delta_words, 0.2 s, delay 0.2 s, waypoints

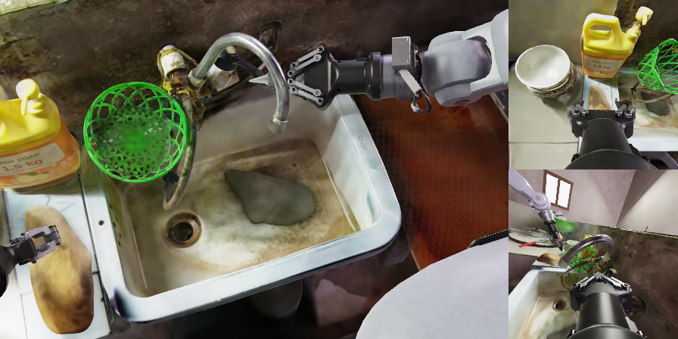R 0 765 497, -97 21 9, 2 -30 95, 0. L -338 846 272, -5 85 52, 94 -13 30, 89. Camera 1101, 0 91 42, 100 0 0

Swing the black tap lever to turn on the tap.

R left 15 down 15 away 10 tipaway 0 L up 1 away 1 tipaway 0 open 1
